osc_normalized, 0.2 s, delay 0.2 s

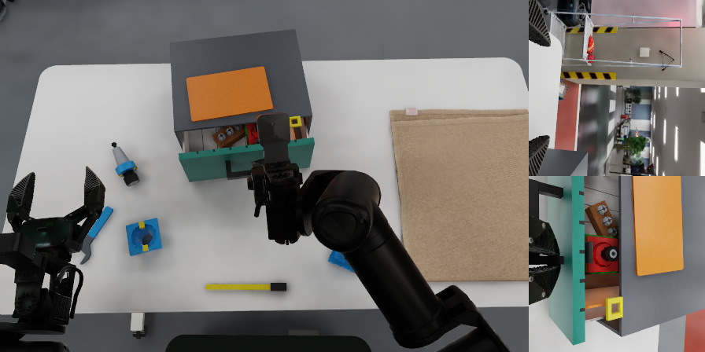R 522 -7 95, 64 8 -76, 11 -99 0, 10. L 490 366 173, 100 9 -4, 9 -99 4, 95. Camera 174 -3 850, 39 1 -92, 0 -100 -1

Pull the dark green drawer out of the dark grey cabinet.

[-0.111, -0.014, 0.005, 0.000, 0.000, 0.000, 1.00, 0.000, 0.000, 0.000, 0.000, 0.000, 0.000, -1.00]
